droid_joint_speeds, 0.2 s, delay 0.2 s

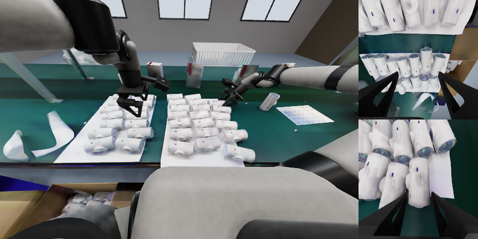R joints 40 141 54 -100 75 -1 -67, 538 -196 37, -2 59 -81, 100 1 -1, 53. L joints -104 79 -82 -133 16 44 -79, 355 200 153, 3 1 -100, -100 1 -3, 89. Torso joints 400. Base. Camera 62 61 390, 69 -1 -72, 0 -100 2

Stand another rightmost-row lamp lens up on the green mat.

[0.01, 0.04, -0.10, -0.03, 0.03, -0.12, 0.07, 0.41, 0.00, 0.00, 0.00, 0.00, 0.00, 0.00, 0.00, 0.01, 0.000, 0.000, 0.000, 0.00]
